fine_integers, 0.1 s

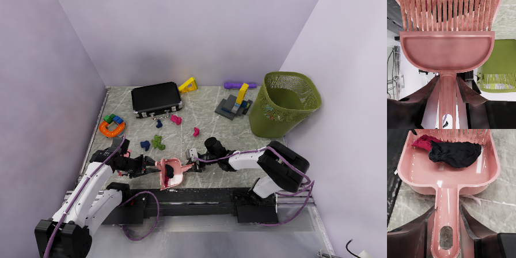R 137 14 52, -15 90 -41, 98 18 3, 26. L 113 149 131, 5 -68 -73, 100 3 4, 22. Camera -122 7 858, 52 -3 -86, -2 -100 2
13683,1425,5187,-13418,-16347,-9002,2627,11264,14944,13140,17576,17870,-6503,2209

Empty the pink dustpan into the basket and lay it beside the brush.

13683,1425,5186,-13418,-16347,-9002,0,12334,14260,14958,17107,18046,-6401,0
